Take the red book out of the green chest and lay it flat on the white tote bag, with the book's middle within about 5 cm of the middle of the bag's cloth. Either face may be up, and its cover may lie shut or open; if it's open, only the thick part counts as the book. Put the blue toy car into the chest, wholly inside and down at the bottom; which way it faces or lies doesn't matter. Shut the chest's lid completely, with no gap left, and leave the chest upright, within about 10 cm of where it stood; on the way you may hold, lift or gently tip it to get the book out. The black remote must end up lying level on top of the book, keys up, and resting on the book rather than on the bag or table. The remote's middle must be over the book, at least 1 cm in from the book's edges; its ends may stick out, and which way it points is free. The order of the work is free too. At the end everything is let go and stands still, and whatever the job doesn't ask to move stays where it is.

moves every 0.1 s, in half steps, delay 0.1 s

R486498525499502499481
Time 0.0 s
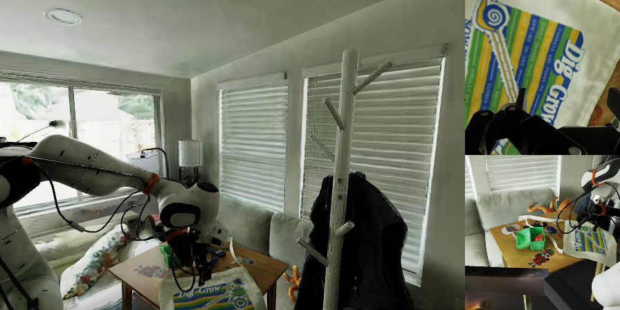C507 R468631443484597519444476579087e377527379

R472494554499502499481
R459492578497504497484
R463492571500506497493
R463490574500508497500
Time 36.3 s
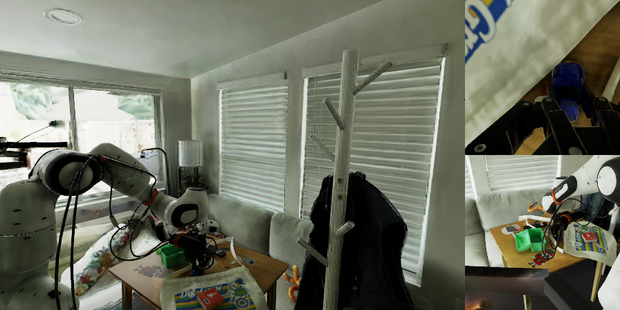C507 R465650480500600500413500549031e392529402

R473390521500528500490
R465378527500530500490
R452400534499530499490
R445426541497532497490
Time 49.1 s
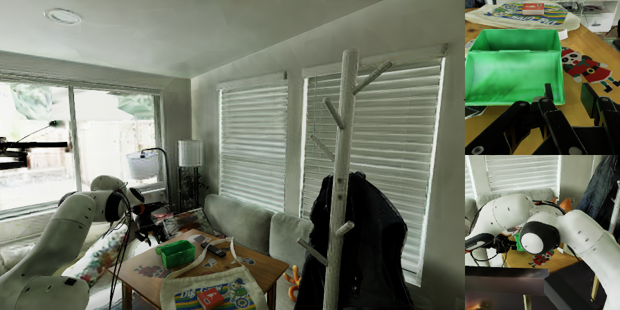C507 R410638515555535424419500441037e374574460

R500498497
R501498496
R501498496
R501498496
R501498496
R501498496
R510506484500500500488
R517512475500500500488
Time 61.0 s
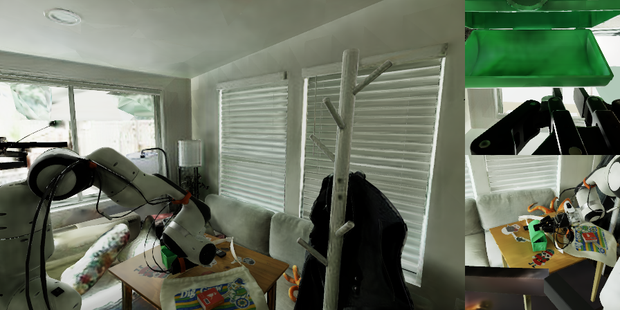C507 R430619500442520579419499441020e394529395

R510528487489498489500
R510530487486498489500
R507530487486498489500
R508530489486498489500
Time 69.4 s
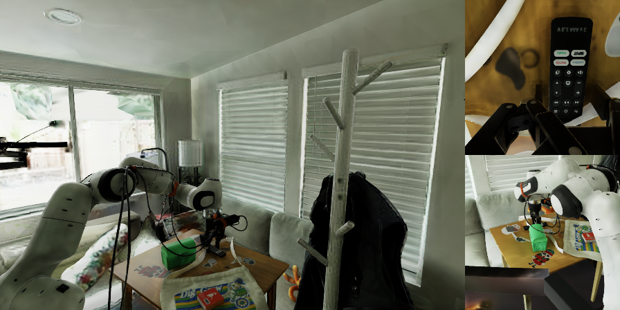C507 R477651523500600499430499428056e400549438

R501498501500500500494
R501496501500500500494
R501496501
R501496501
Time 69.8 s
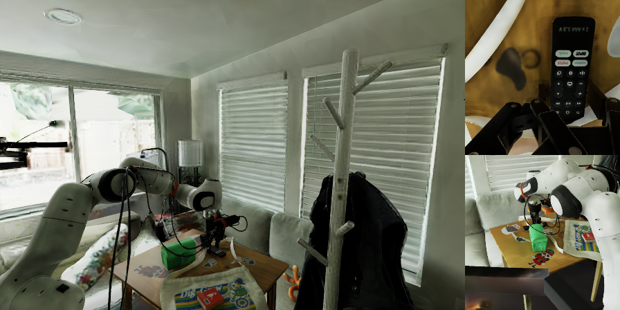C507 R477652523500600499430500428050e400550439

hold
hold
hold
hold
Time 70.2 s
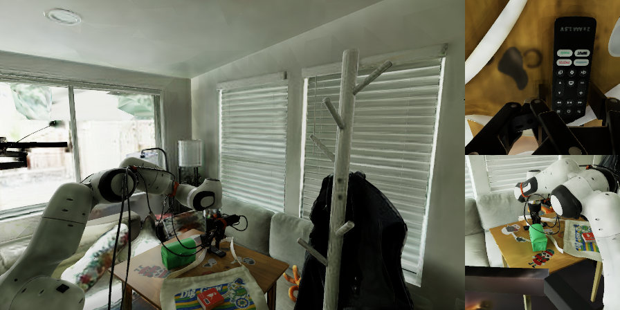C507 R477651523500600500430500428050e400550439

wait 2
R499500499500500500460
R499500499500500500460
R499500499500500500460
R499500499500500500462
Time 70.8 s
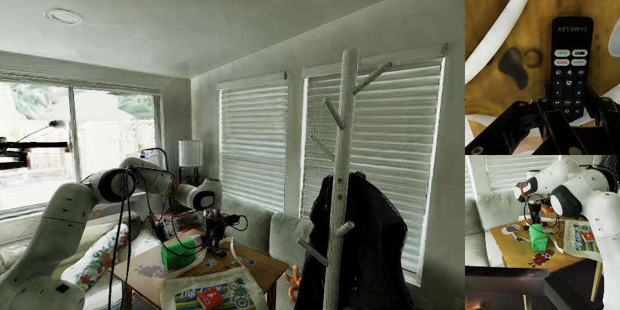C507 R477651523500600500430500428038e400550439

R497500497500500500463
R497500497500500500463
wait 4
R503458492
R507416484
R518404459
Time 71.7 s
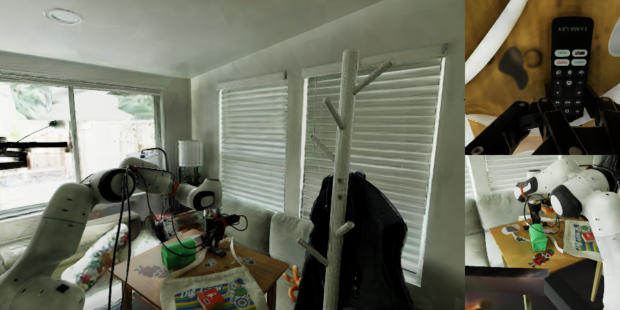C507 R477650523500600500430500428038e400549438

R530406433
R531430429
R529462414
R525484404
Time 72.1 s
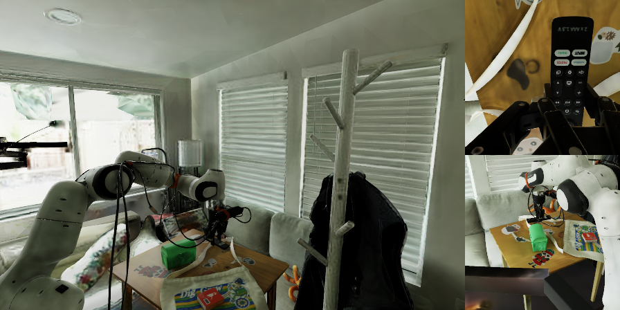C507 R481638517500600501429501430038e400545433

R522496398497494500490
R518496394500494500490
R515494394501492499490
R511492392503492497490
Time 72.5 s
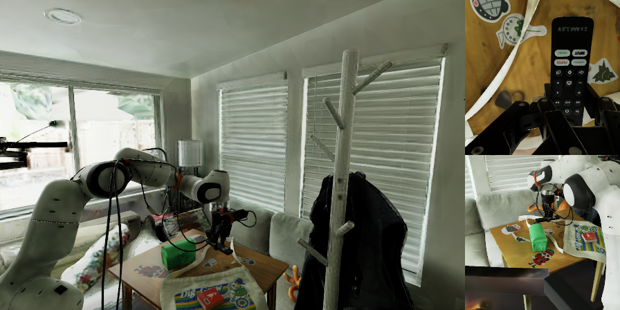C507 R485638504499600499428498431038e400541427

R501490391503492497490
R494490390503492497490
R488490390503492497490
R487492417503492497490
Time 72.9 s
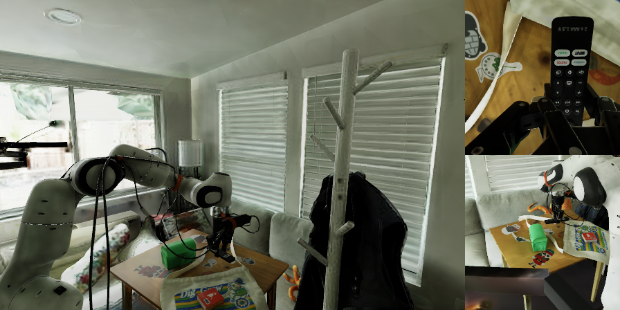C507 R487638488499600498428498431038e399536418

R487492417504492496490
R486494412504492496490
R486494401504492496490
R487494422506492497490
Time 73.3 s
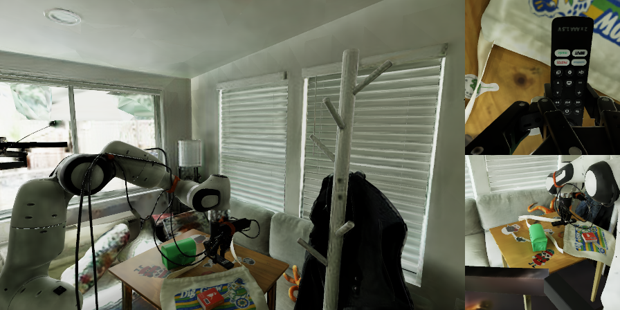C507 R486638478499600498427498431038e397533410

R487492419506492497490
R486492415506490497490
R487494402504490496490
R490494425504492496490
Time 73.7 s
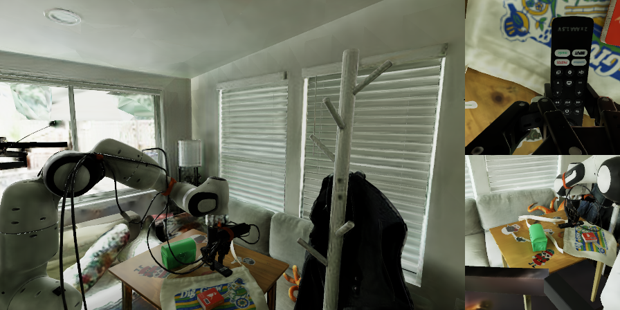C507 R485638466499600498428497431038e395530401

R487492422506492497490
R486492418506492497490
R488494407506492497490
R490496425506492497490
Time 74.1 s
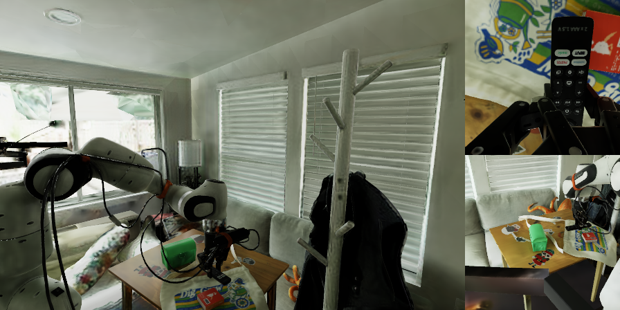C507 R483638455498600497428497431038e393528393

R490500431506492497490
R490502439506492494490
R493506442504492496490
R493506448504492496490
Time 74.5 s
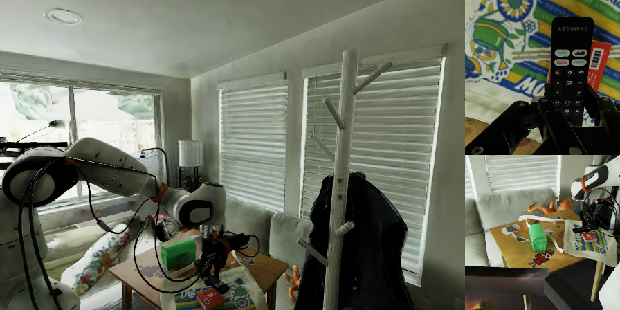C507 R482638445498600498428497431038e390527385

R496512462504492496490
R499516476504492496490
R500520486504492496490
R503522489504492496490
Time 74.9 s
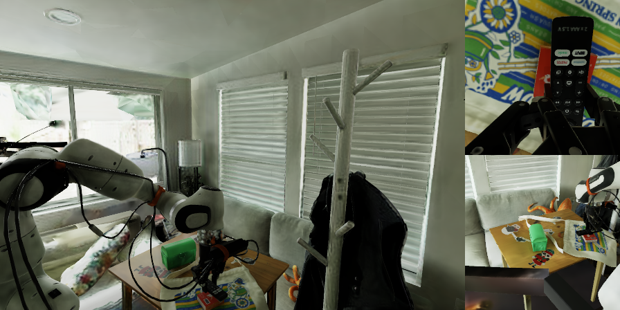C507 R480640440498600498428498431038e389527382

R506520489504492496490
R508520489503492497490
R508520489503492497490
R510516493501494496490
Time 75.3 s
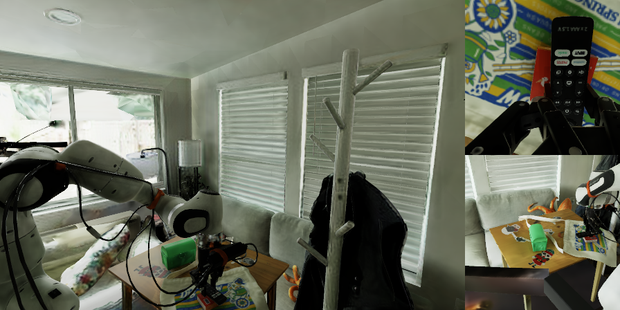C507 R480642439498600499428498431038e389527381

R511514494501494496490
R511510494501494496490
R511506494501494496490
R511506494503494497490
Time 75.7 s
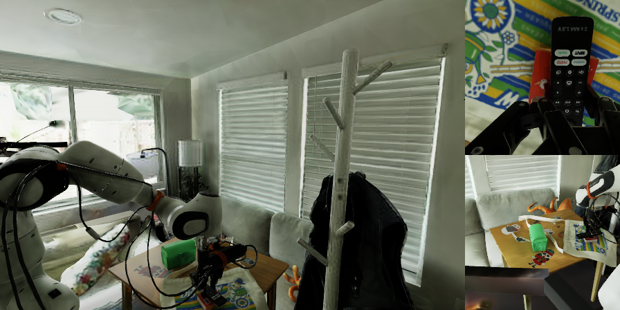C507 R480644439499600499428499430038e389527382

R511504494503494497490
R508504494501494499490
R506504497
hold
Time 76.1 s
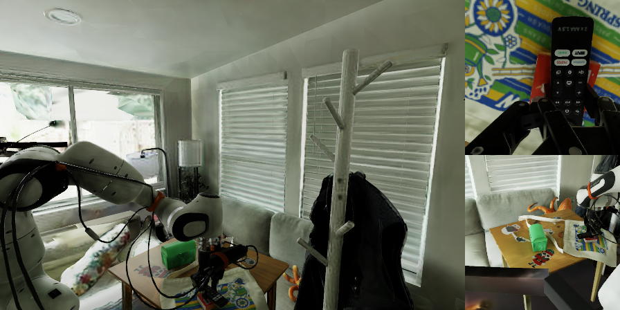C507 R481644438500600500430500429038e389527381

hold
hold
hold
hold
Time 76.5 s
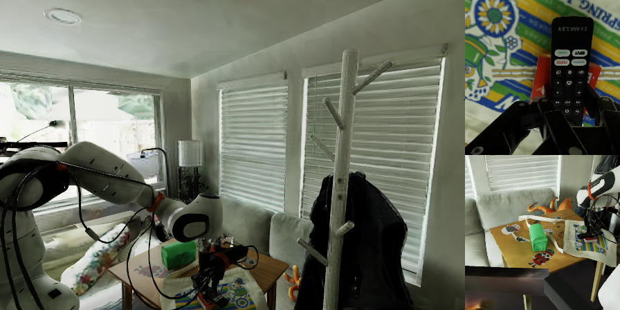C507 R481645438500600500430500428038e390527382

hold
hold
hold
hold
R500498500500502500525
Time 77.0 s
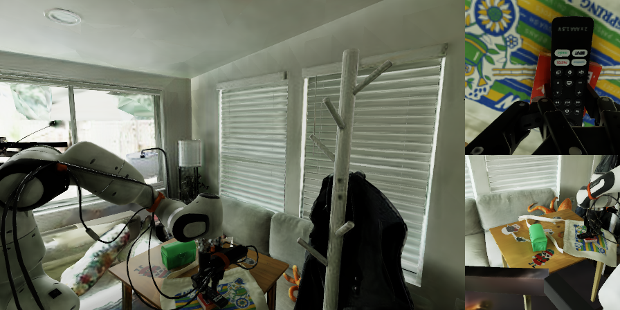C507 R481645438500600500430500428038e390527382

R500498500500502500525
R500498500500502500525
R500498500500502500518
R500498500500502500510
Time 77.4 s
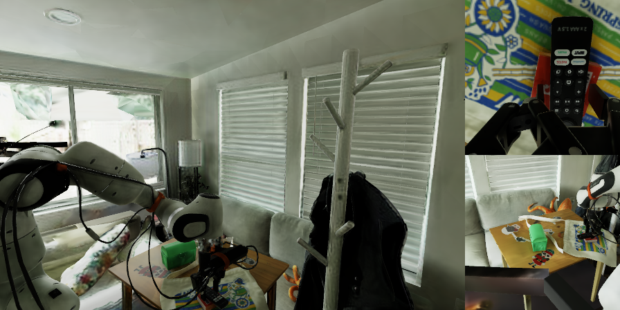C507 R481645438500600500430500428057e390527382

hold
hold
hold
hold
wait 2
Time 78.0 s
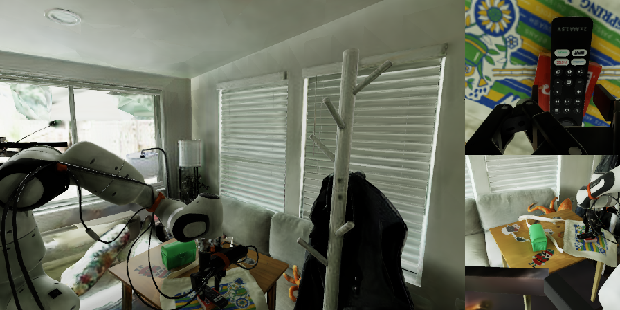C507 R481645439500600500430500428063e390527382

hold
hold
R500464500
R500428500
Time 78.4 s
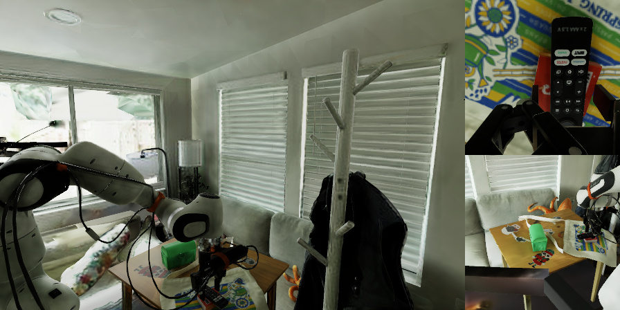C507 R481644439500600500430500429063e389527381

R496396499
R493378496
R492408494
R490444490
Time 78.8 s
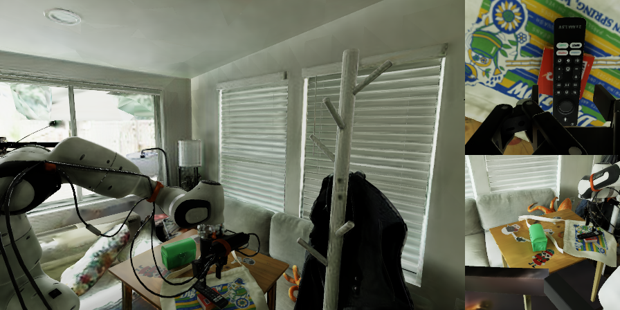C507 R482632440500600501430501429063e387527377

R491478489
R491498489494498500500
R493502490494498500500
R493502490494498500500
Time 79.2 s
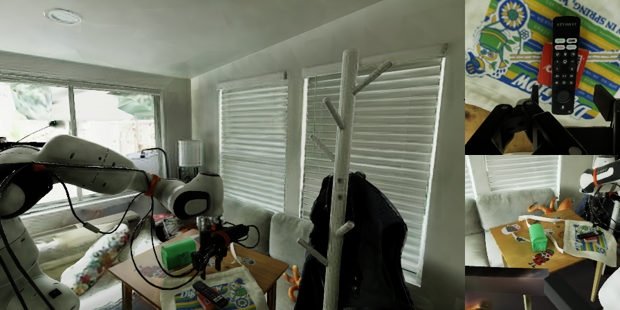C507 R482627440500600502430502429063e386528374

R494502492
R496502493
R499502496
R497502497
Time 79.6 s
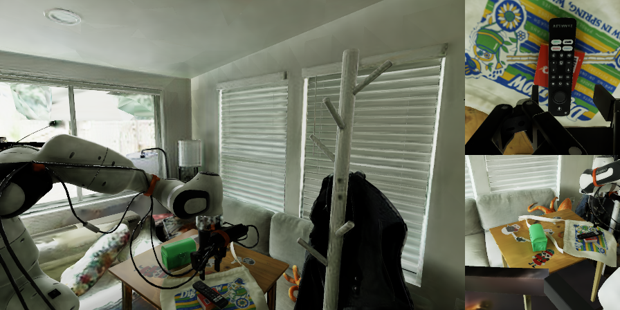C507 R481626439500600500430500428063e385528374

hold
hold
hold
hold
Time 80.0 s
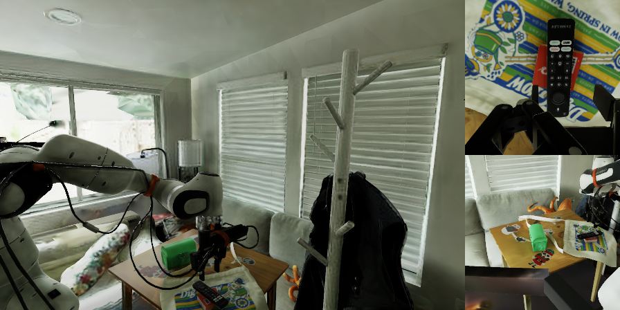C507 R481627438500600500430500428063e385528374

hold
hold
hold
hold
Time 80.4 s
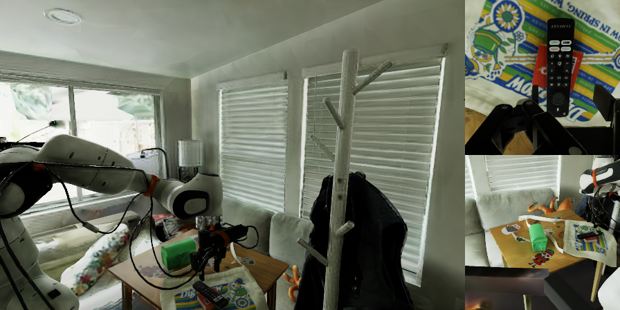C507 R481627438500600500430500428063e385528374

hold
hold
hold
hold
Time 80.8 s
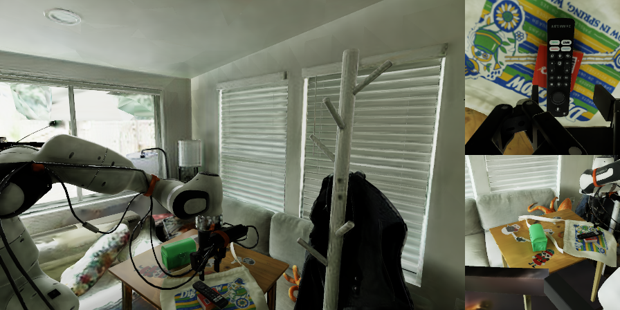C507 R481627438500600500430500428063e385528374

hold
hold
hold
hold
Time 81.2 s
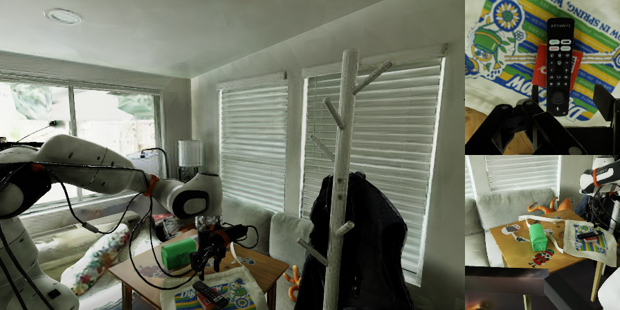C507 R481627438500600500430500428063e385528374

done
